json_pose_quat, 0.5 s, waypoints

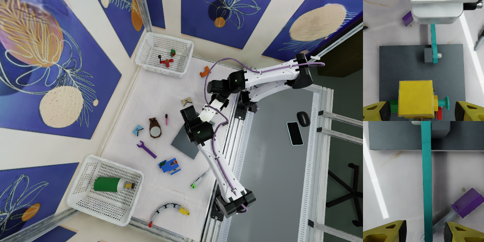R 187 -200 77, 9 30 -95, 97 -26 1, 27. L 244 -63 180, -13 -48 -87, -96 27 0, 49. Camera 293 115 847, 8 -22 -97, -95 -31 -1
{"right": {"position": [0.187, -0.200, 0.077], "rotation": [0.093, -0.782, -0.603, -0.128], "gripper": 0.027}, "left": {"position": [0.244, -0.063, 0.180], "rotation": [0.206, 0.586, -0.768, 0.154], "gripper": 0.049}}

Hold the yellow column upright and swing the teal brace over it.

{"right": {"position": [0.186, -0.200, 0.077], "rotation": [0.091, -0.782, -0.603, -0.127], "gripper": 0.026}, "left": {"position": [0.245, -0.069, 0.175], "rotation": [0.209, 0.592, -0.762, 0.161], "gripper": 0.048}}
